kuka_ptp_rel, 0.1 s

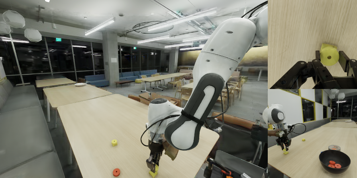R joints 29 10 -4 -148 0 159 16, 401 194 47, 0 0 -100, -16 99 0, 36. Camera 168 558 547, 70 -68 -24, -70 -72 -1

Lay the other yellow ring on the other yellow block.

PTP_REL {A1 -0.03, A2 0.23, A3 0.03, A4 0.04, A5 0.02, A6 0.18, A7 -0.01}
GRIP(0.0)
